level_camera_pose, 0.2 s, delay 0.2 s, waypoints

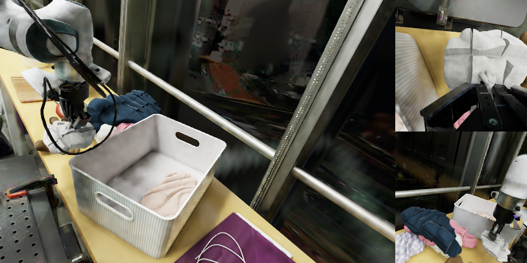R -285 406 589, -1 100 -2, -75 0 67, 9. Camera 540, 11 48 87, 98 -22 0
R429602397499600498425500567009

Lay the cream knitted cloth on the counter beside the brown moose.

R429619397500600500426500567000
